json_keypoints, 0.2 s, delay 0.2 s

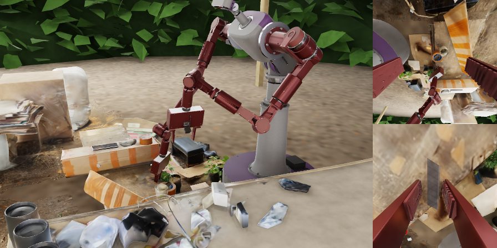R 511 -177 14, 17 -15 -97, -66 -75 0, 30. L 479 196 413, 1 -25 -97, 100 1 1, 91. Camera 997 1680 1058, -32 -88 -34, -94 34 0
{"right": {"points": [491.0, -158.5, 131.1, 527.7, -157.9, 14.1, 494.9, -195.4, 14.2]}, "left": {"points": [478.4, 225.4, 529.4, 534.9, 196.3, 413.5, 423.9, 195.0, 412.8]}}

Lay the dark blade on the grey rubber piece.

{"right": {"points": [491.0, -158.1, 130.8, 523.9, -161.9, 13.9, 499.2, -190.1, 13.9]}, "left": {"points": [478.5, 225.3, 529.5, 535.4, 196.2, 413.6, 423.8, 194.7, 413.0]}}
